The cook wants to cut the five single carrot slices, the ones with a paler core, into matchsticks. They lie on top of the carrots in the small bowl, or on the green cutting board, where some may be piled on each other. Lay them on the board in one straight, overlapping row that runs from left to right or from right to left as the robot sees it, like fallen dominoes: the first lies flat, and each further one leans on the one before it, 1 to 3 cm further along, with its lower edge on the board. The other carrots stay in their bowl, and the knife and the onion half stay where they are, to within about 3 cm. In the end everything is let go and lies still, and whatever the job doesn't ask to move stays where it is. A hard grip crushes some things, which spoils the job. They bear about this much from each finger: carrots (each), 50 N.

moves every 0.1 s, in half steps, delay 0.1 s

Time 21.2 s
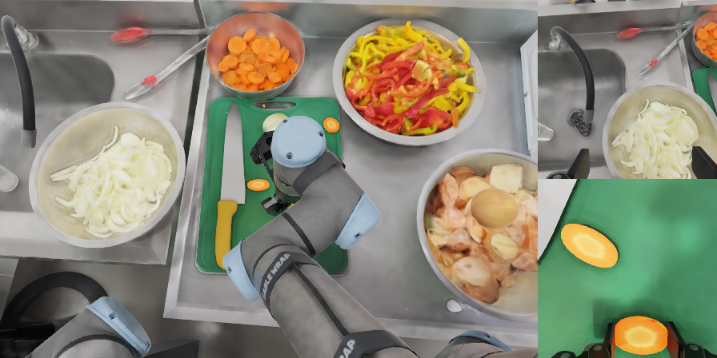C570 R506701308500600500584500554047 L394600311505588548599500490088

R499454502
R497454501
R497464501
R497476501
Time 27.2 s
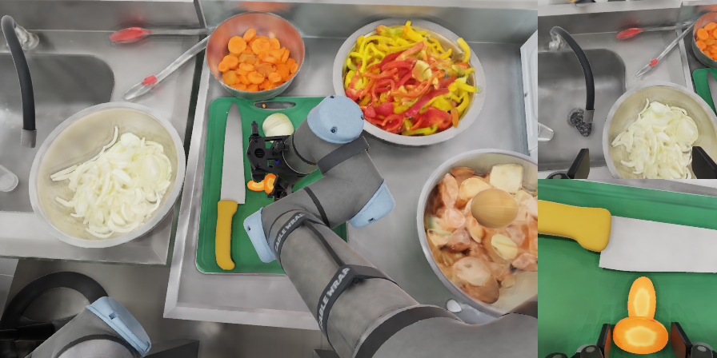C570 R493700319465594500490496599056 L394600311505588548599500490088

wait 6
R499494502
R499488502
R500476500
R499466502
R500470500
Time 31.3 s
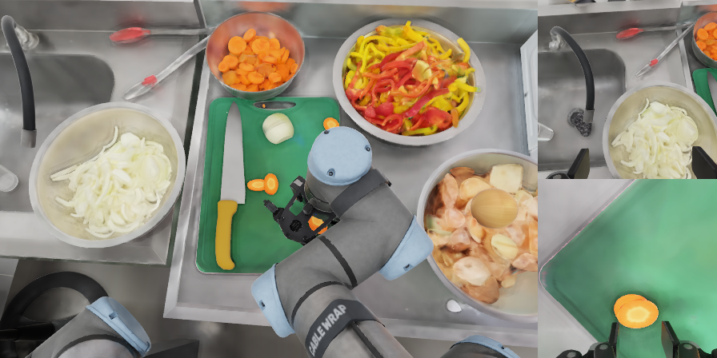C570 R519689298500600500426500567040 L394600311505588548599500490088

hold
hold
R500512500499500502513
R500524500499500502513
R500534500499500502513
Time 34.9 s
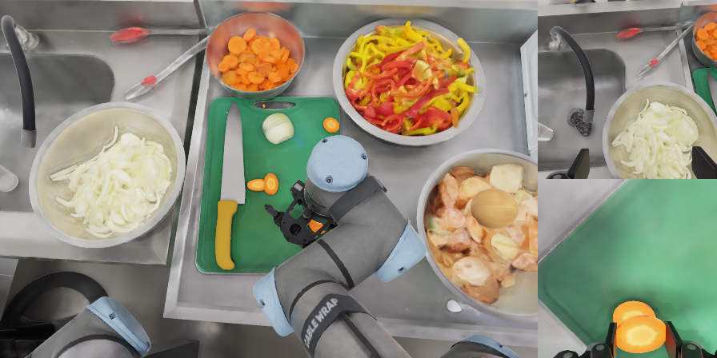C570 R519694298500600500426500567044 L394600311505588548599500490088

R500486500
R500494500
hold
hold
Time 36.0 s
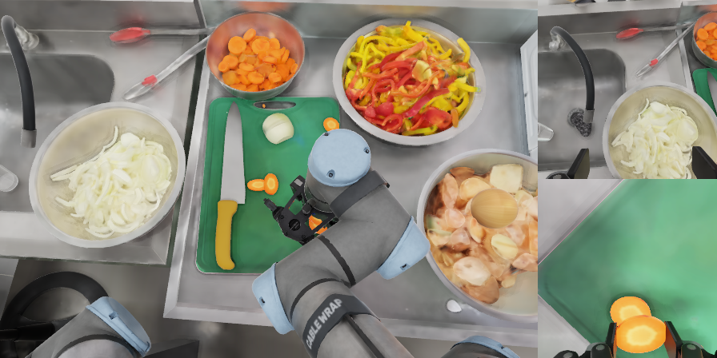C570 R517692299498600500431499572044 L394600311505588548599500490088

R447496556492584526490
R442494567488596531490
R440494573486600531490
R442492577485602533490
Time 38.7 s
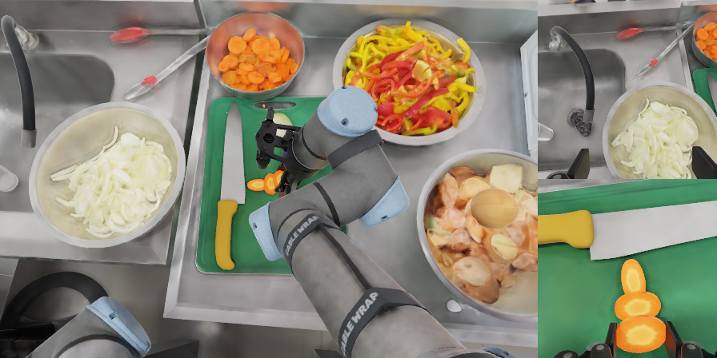C570 R498694319468595501513503599044 L394600311505588548599500490088

R498530499
R500528500
R501524498
R501522498
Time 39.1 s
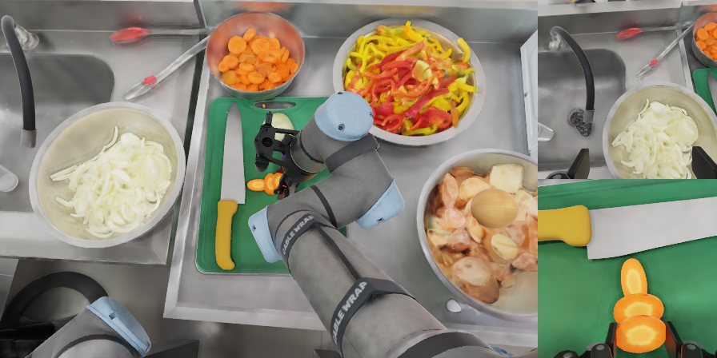C570 R498698319468595501513503599044 L394600311505588548599500490088

R501516498
R501512498
R503508499501500498514
R503506499501500498509
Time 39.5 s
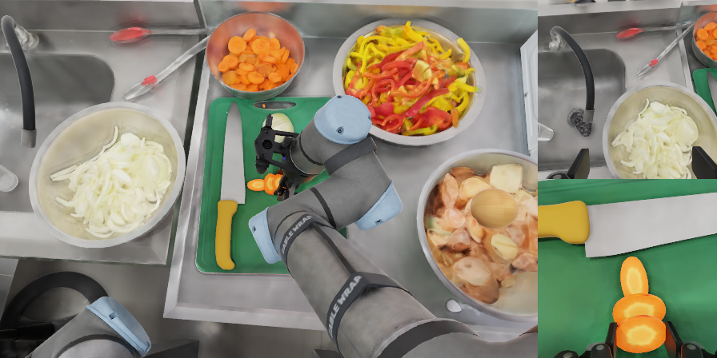C570 R498699319468595501513503599044 L394600311505588548599500490088

R503504499501500498509
R503504499500500500509
R501502498500500500509
hold
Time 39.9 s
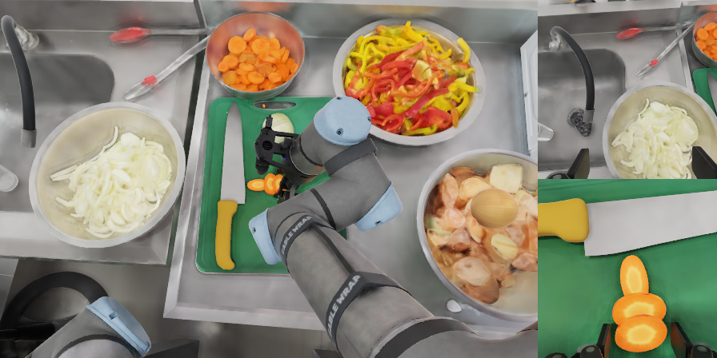C570 R498700319469595501513503599053 L394600311505588548599500490088

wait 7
R499494502
R499488502
R499476502
R499464502
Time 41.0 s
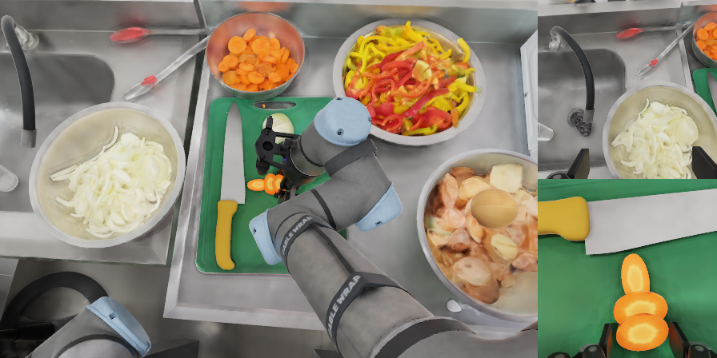C570 R498699319469595501513503599053 L394600311505588548599500490088

R499468502
R499464502500500500490
R499460502500500500490
R499456502500500500490
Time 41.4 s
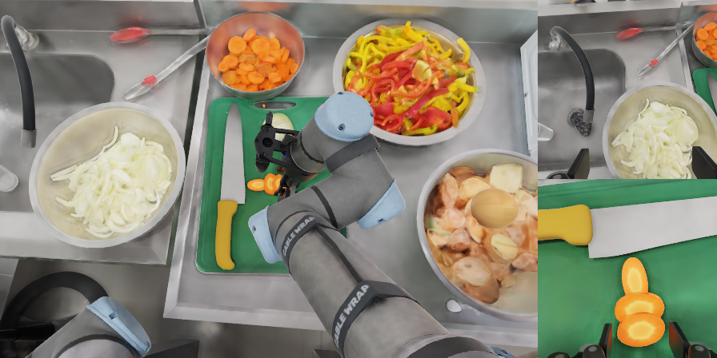C570 R498695319469595501513503599053 L394600311505588548599500490088

R499464502
R499474502
R499484502
R499490502
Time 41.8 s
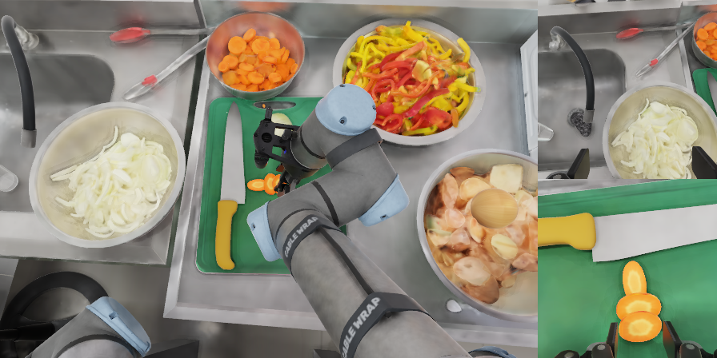C570 R498691319469595501513503599043 L394600311505588548599500490088

R499494502
hold
hold
hold
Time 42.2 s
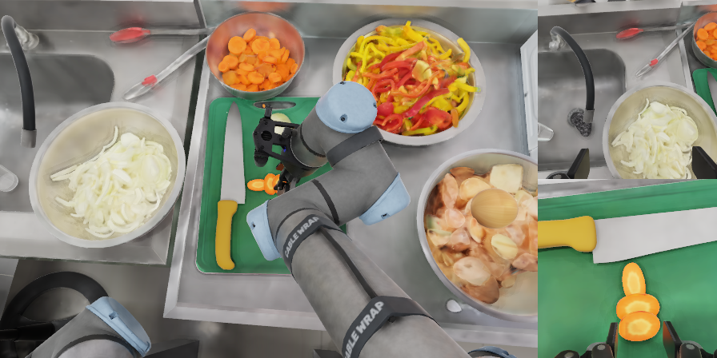C570 R498690319469595501513503599043 L394600311505588548599500490088

hold
hold
hold
R501504498
R501504498
R501504498
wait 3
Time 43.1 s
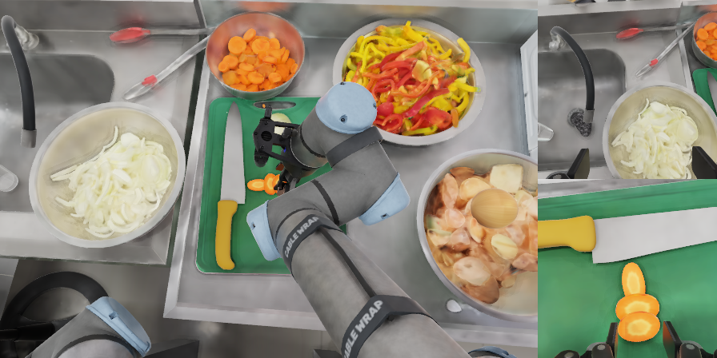C570 R498691319469595501513503599043 L394600311505588548599500490088

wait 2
R502498497498502499500
R509498487496510495500
R518498474492522490500
R531496458489538485500
R545496446486552478500
R555494434484564474500
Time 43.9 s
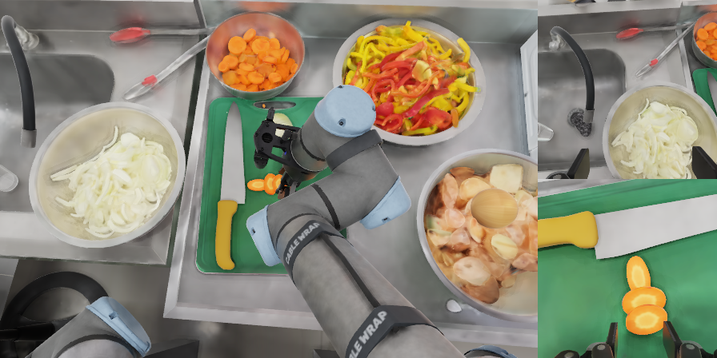C570 R501691315473596500523506597043 L394600311505588548599500490088

R565494426484574470500
R573494422485578468500
R578494422488580468500
R578496425491576467500
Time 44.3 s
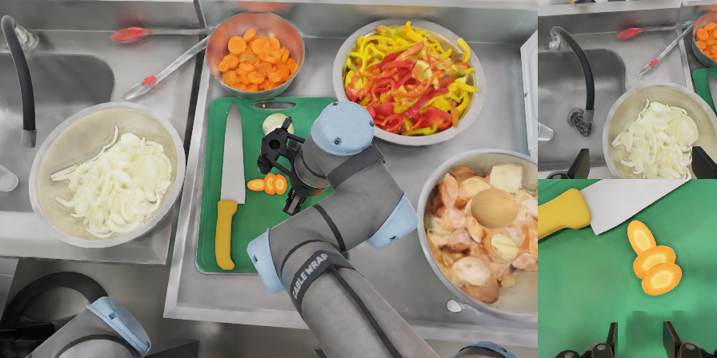C570 R508690306485599500552508585043 L394600311505588548599500490088

R573496433493570471500
R563496444497558476500
R547496460498544482500
R533498474501528488500
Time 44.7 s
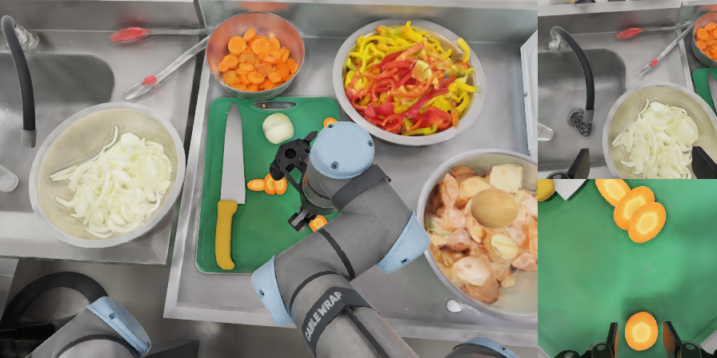C570 R517690298497600499574503567043 L394600311505588548599500490088

R519498486501516491500
R512498494501508496500
R506498499
hold
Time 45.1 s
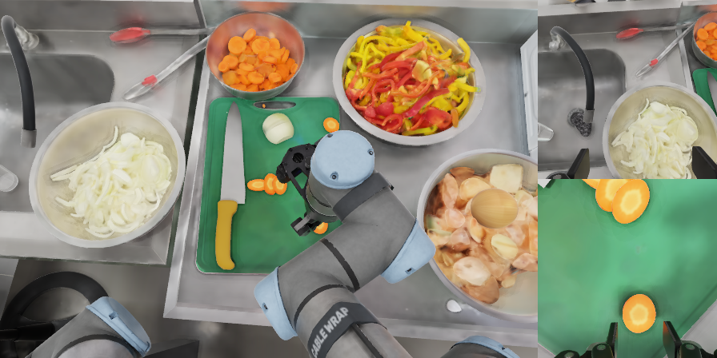C570 R519690297500600499579501562043 L394600311505588548599500490088

hold
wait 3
R499510502502504501500
R500524500502508501500
R500536500500512500500
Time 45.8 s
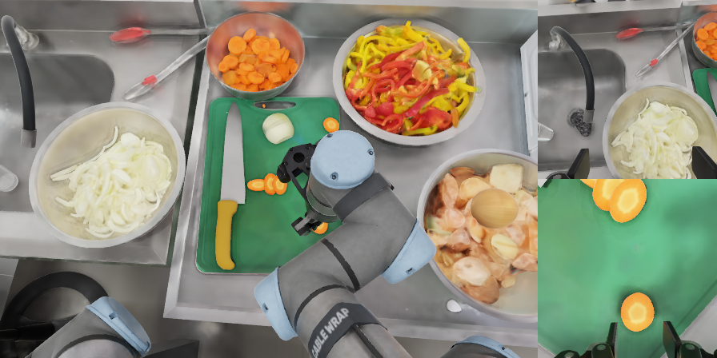C570 R519690297500600500579500561043 L394600311505588548599500490088

R502538497500510500500
R502540497500508500500
R502540497
R501536498
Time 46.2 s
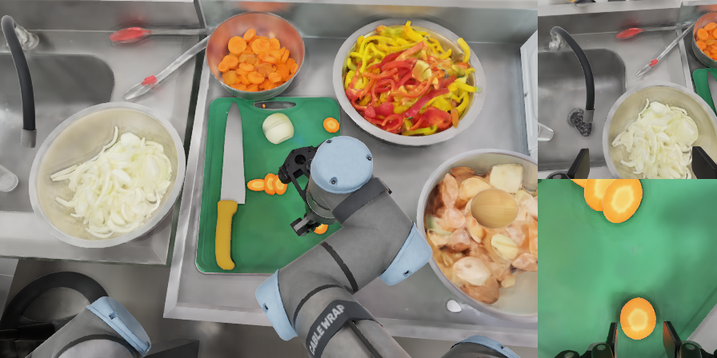C570 R519694297500600500582500558043 L394600311505588548599500490088

R501534498
R501532498
R501528498
R502524497
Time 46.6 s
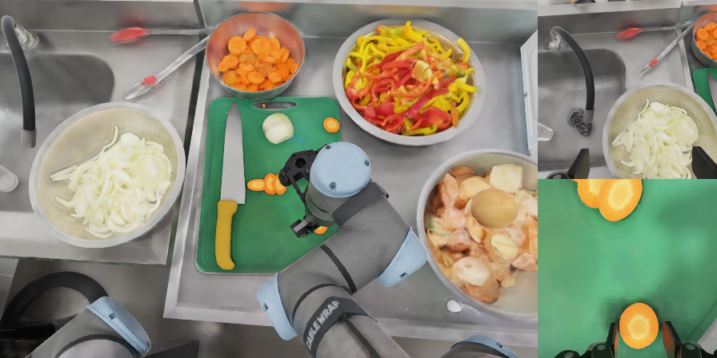C570 R519698297500600501582500557043 L394600311505588548599500490088

R502520497
R502514497
R502510497
R501508498
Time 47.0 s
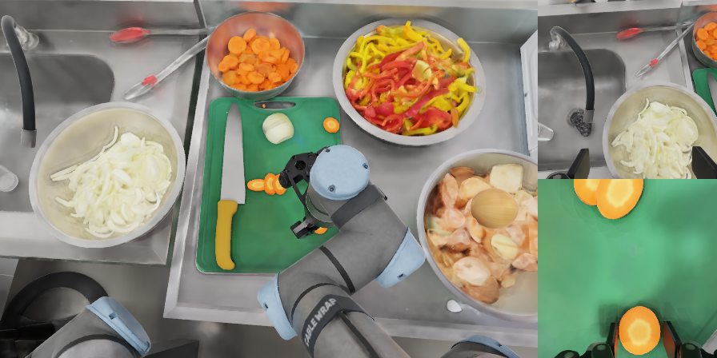C570 R519700297500600501582500557043 L394600311505588548599500490088

R501506498498500499482
R501504498498500499482
R501504498498500499482
hold
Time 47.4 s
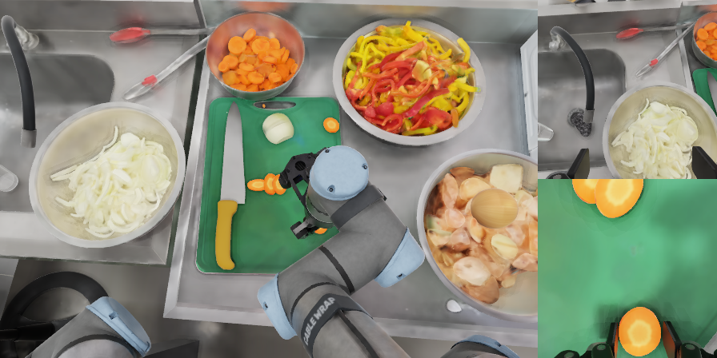C570 R519701297500600500582500557035 L394600311505588548599500490088

R500500500500500500490
R500500500500500500490
R500498500500500500490
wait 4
R500494500
R499488502
R499476502
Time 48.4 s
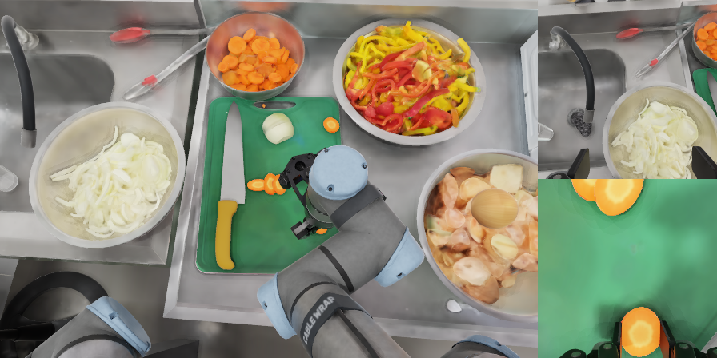C570 R519700296500600500582500557036 L394600311505588548599500490088

R499466502
R500458500
R500454500
R500464500
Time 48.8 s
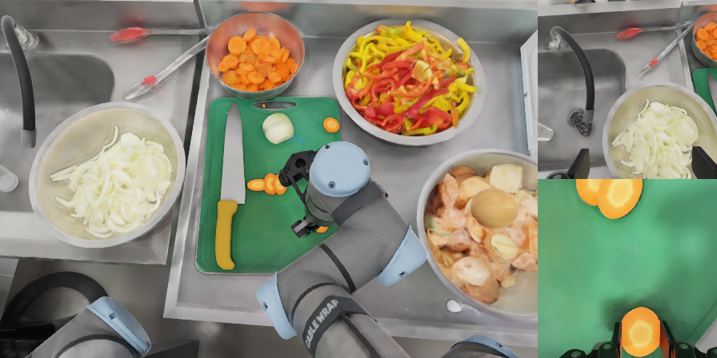C570 R519696297500600500582500557036 L394600311505588548599500490088

R500476500
R500486500
R500494500
hold
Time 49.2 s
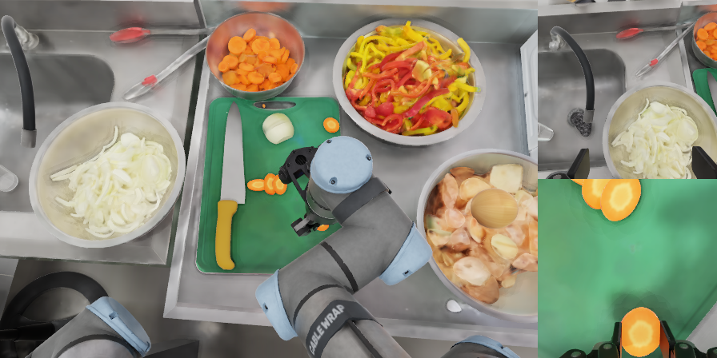C570 R519693297500600500582500557036 L394600311505588548599500490088

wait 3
R497500501
R494498505501492503490
R490498510499484504490
R485496519500472507490
R477496526499460512490
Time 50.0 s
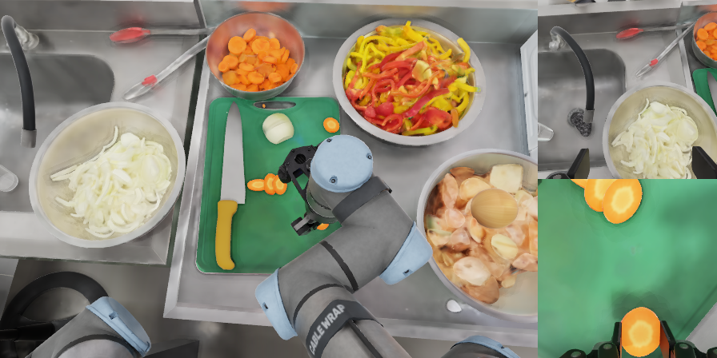C570 R519693297499600500580501560036 L394600311505588548599500490088

R473494532500450514490
R469492542501440516490
R465492547502432518490
R465490551506428519490
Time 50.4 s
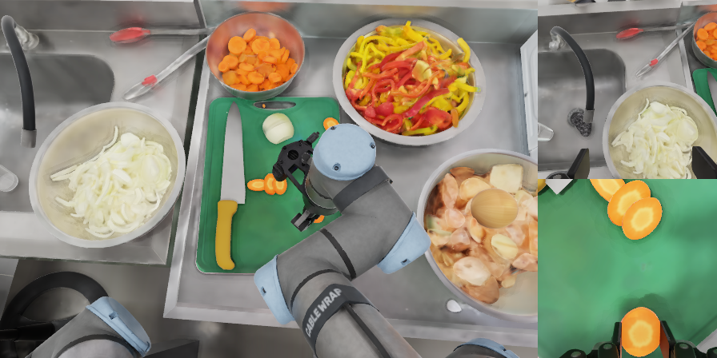C570 R516692302494600500565505576036 L394600311505588548599500490088

R464490556508424520490
R465490558510422521490
R466490559512422521490
R469490559512424521490
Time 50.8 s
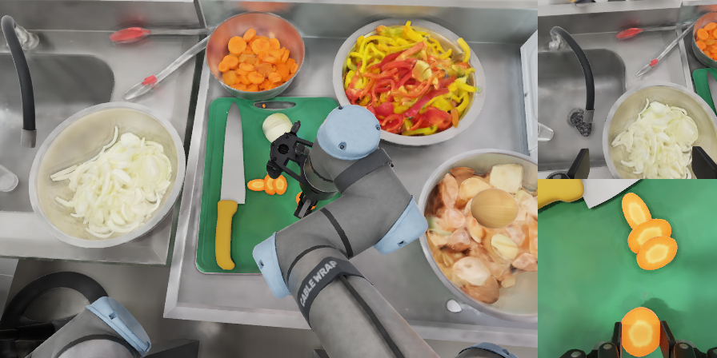C570 R512690308486599500537506593036 L394600311505588548599500490088

R473490557514430519490
R477492552515436517490
R481492545514444515490
R485494536511454512490
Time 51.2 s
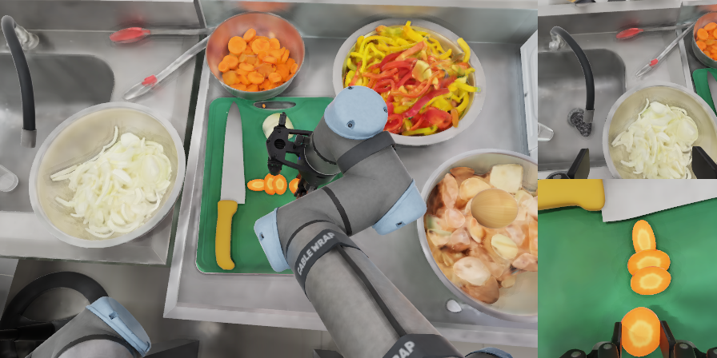C570 R508689315478598500509502600036 L394600311505588548599500490088

R489496526509466508490
R493498517505478506490
R496500509502488504490
R497502505501494503490
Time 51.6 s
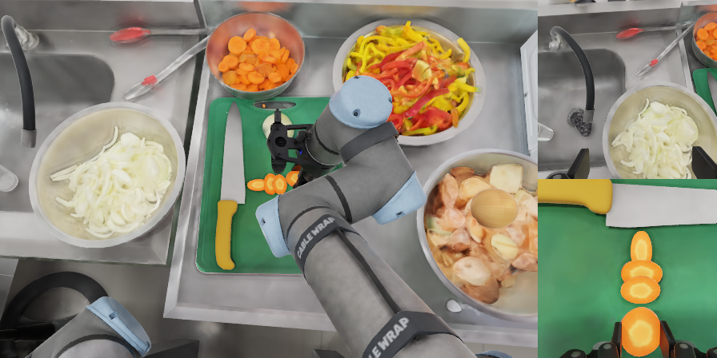C570 R507688318475597500496498600036 L394600311505588548599500490088

hold
hold
hold
hold
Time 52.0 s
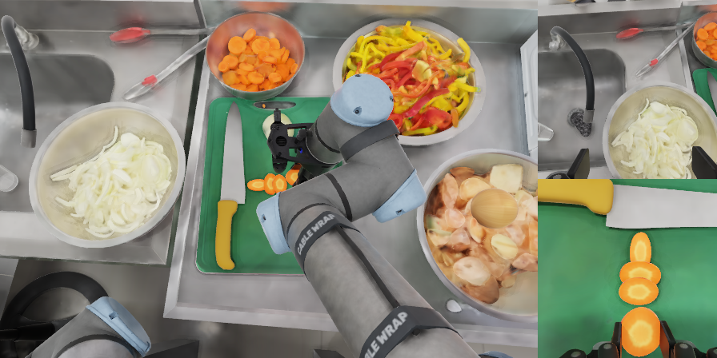C570 R507689319474597500495498600036 L394600311505588548599500490088

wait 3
R496510499498506499490
R493522500497512501490
R488532499496518499490
R489532498496518499490
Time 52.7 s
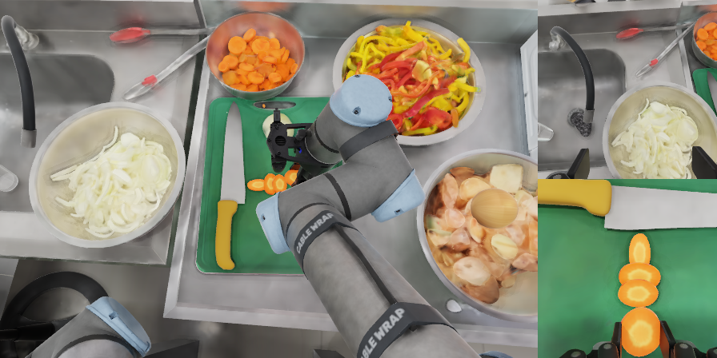C570 R506690319474596500498499600036 L394600311505588548599500490088

R488536499496514499490
R488538499498508499490
R491532499
R491530499
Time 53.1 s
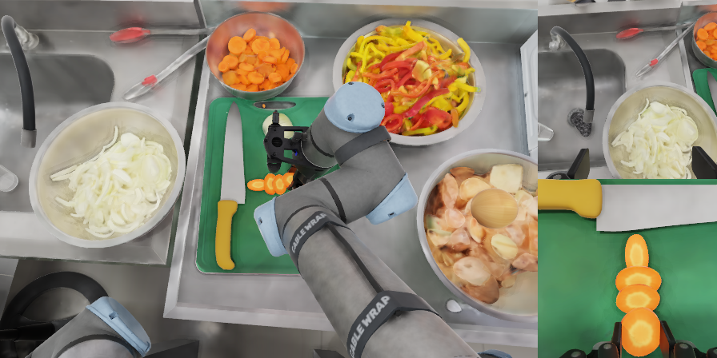C570 R505694319474596500503501600036 L394600311505588548599500490088

R493528500
R494524498
R496522499
R497516498
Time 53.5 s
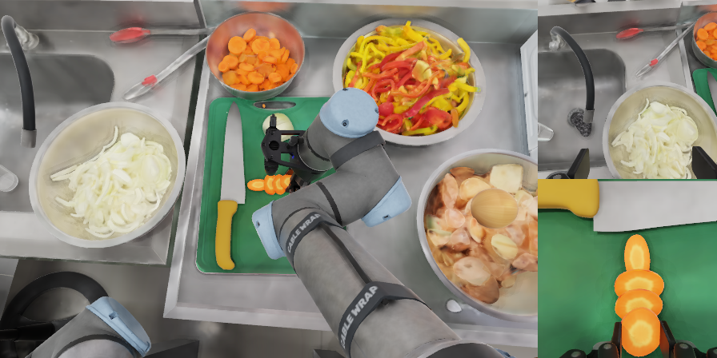C570 R504697319474596500503501600036 L394600311505588548599500490088

R498512499
R500508500500500500514
R500506500500500500509
R501504498500500500509
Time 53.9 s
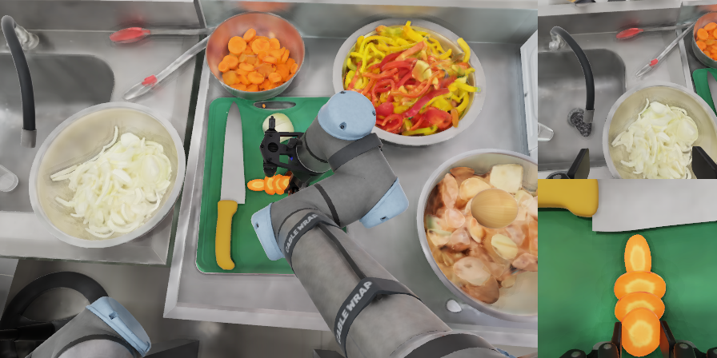C570 R503698319474596500503500600035 L394600311505588548599500490088

R501502498500500500509
R501502498500500500506
hold
hold
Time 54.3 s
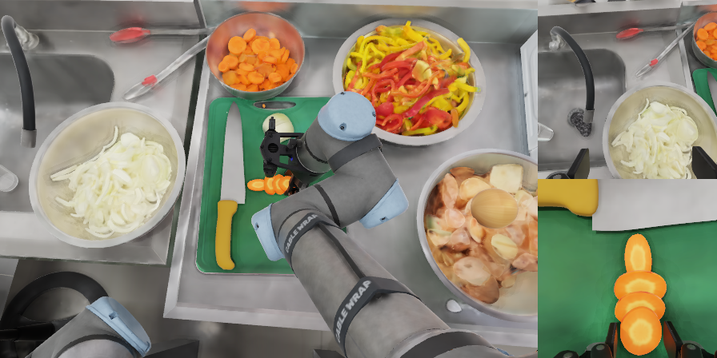C570 R503699319474596500503500600044 L394600311505588548599500490088

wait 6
R500492500
R500486500
R500474500
R499464502
R499468502
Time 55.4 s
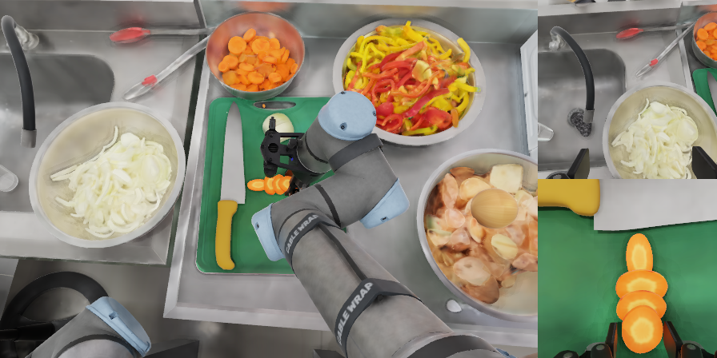C570 R504697318474597500503501600044 L394600311505588548599500490088

R499464502
R499460502
R499454502
R499462502
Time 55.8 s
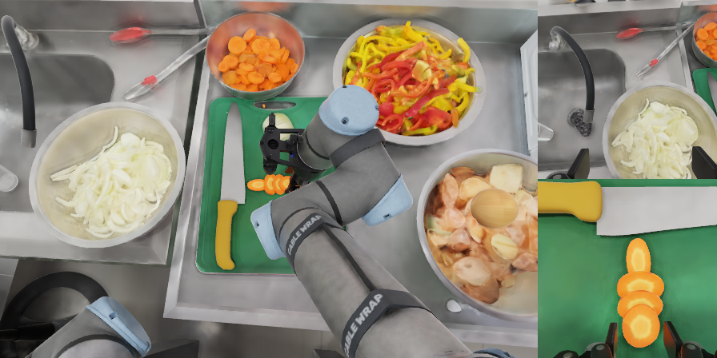C570 R504693318474597500503501600044 L394600311505588548599500490088

R499472502
R499482502
R499490502
R499494502
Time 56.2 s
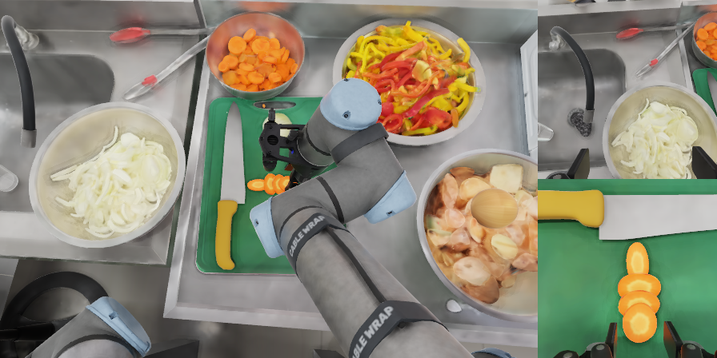C570 R504690318474597500503501600044 L394600311505588548599500490088

hold
hold
hold
hold
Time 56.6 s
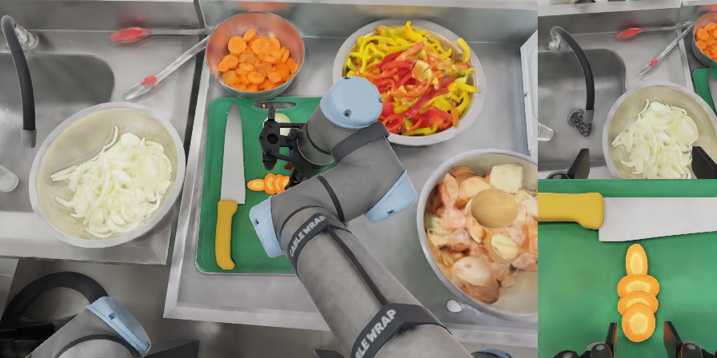C570 R503689319474596501503500600044 L394600311505588548599500490088

hold
R507506507501498496500
R521512529506488485500
R543518561513476467500
R567520597520462450500
R587518628523448435500
R602510648523438424500
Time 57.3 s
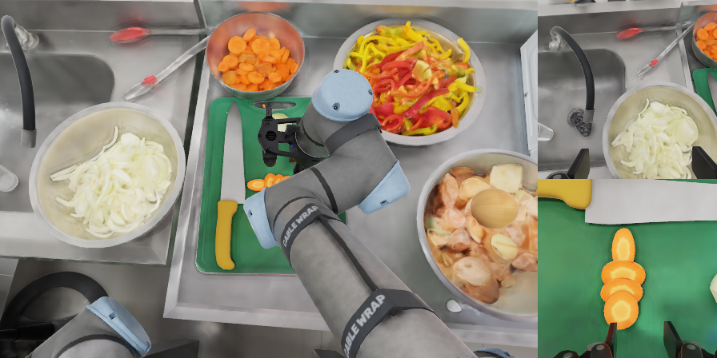C570 R509692327487599504492495600044 L394600311505588548599500490088

R607498659521432417500
R603486653516432416500
R590478637511440425500
R568476605506454441500
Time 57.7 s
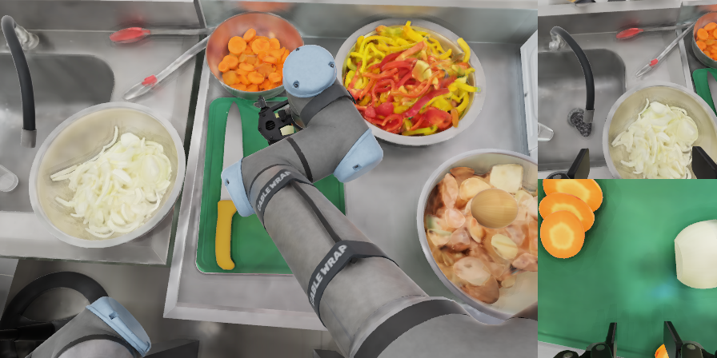C570 R521691345518597514463494593044 L394600311505588548599500490088

R546482571503470461500
R527488543501482477500
R514494522500490486500
R508498510500496493500
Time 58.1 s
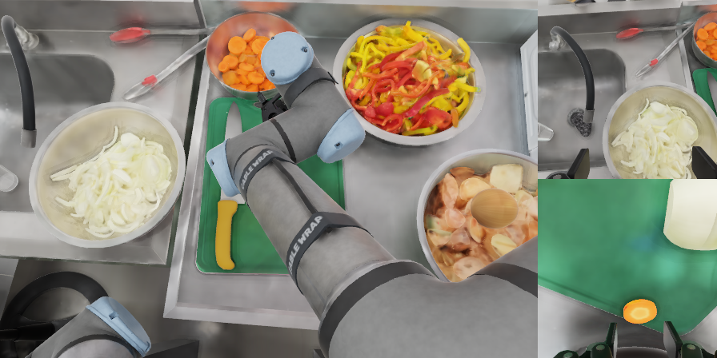C570 R526689354531593518451499587044 L394600311505588548599500490088

R504500505
hold
hold
hold
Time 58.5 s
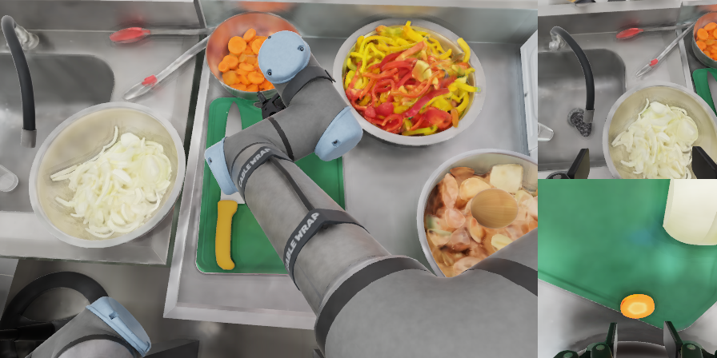C570 R527689354533593519451500587044 L394600311505588548599500490088

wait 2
R503510502
R507520505
R512532508
R514536507
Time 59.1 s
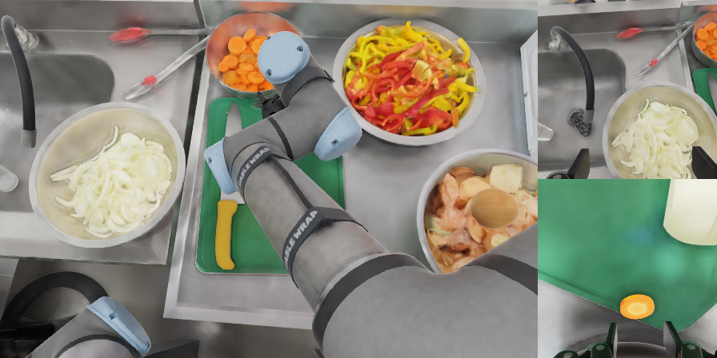C570 R527690355533593519451500587044 L394600311505588548599500490088

R517542507
R517544507
R515540506
R514536505
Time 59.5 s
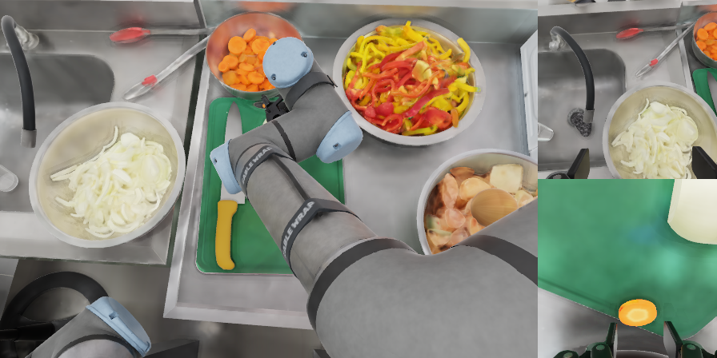C570 R529695356533593519451500587044 L394600311505588548599500490088

R511530505
R509524504
R506518502
R504512501
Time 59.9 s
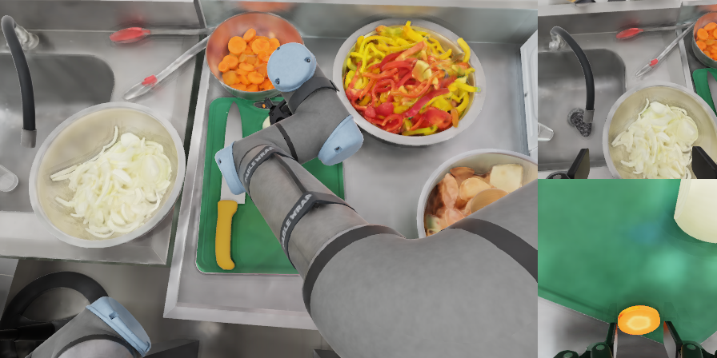C570 R530699357533593519451500587044 L394600311505588548599500490088

R503508499
R503504499
hold
hold
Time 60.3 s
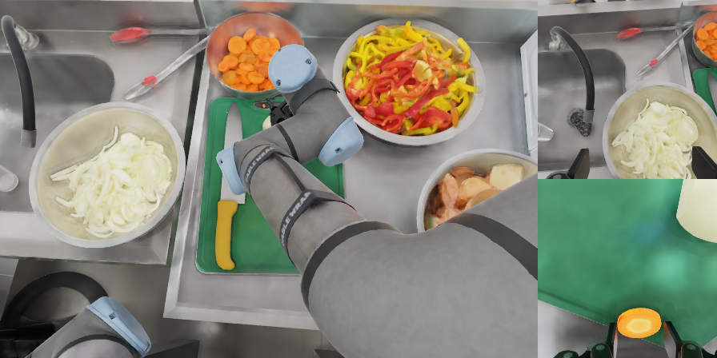C570 R531700356533593518451500587044 L394600311505588548599500490088

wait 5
R500500500500500500478
R500500500500500500478
R500500500500500500478
hold
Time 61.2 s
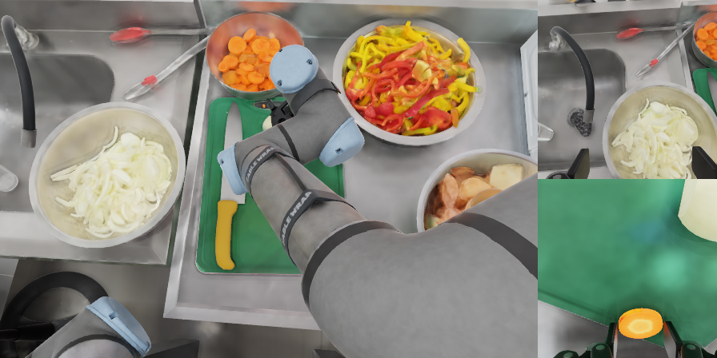C570 R531700356533593518451500587037 L394600311505588548599500490088

R500500500500500500485
R500500500500500500485
R500500500500500500485
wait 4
R498494499
R497488498
R491478496
R486468493
R481460492
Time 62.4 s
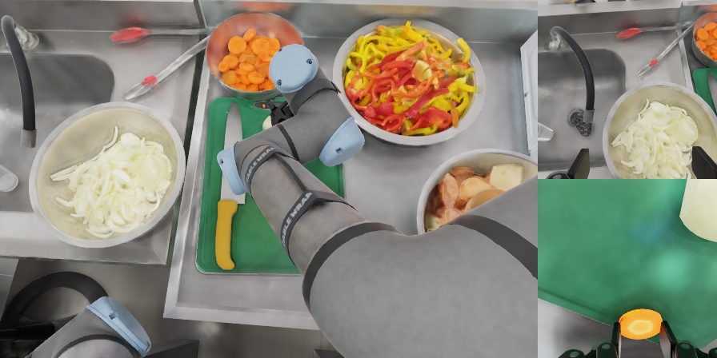C570 R530699356533593518451500587037 L394600311505588548599500490088

R478456492
R477454491
R477452491
R480456491
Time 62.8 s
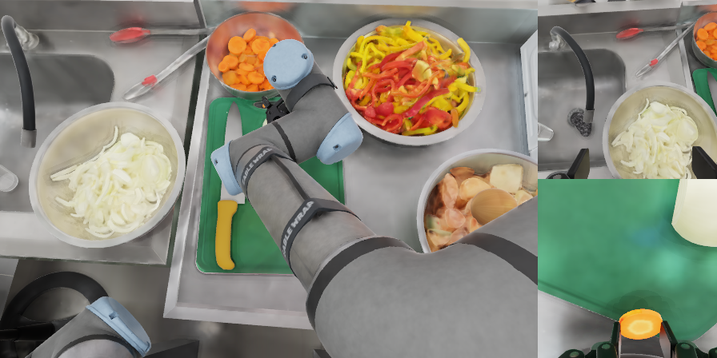C570 R528694355533593518451500587037 L394600311505588548599500490088

R480456491
R480456491
R478454490
R478454490
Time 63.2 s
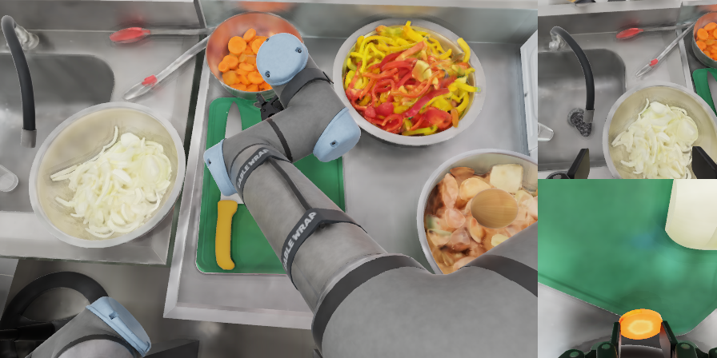C570 R526689353533593518451500587037 L394600311505588548599500490088

R478452490
R478452490
R480456491
R485468494
